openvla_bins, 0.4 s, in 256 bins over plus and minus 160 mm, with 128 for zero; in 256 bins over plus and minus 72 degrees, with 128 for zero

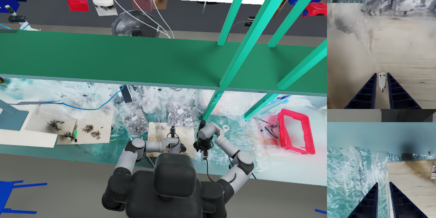R 273 325 1271, -3 72 69, -100 -4 0, 22. L 73 250 1384, -1 -6 100, 100 0 1, 21. Camera 1367, 2 -45 -89

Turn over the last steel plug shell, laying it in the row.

128 128 128 128 128 128 55 128 128 128 128 128 128 45
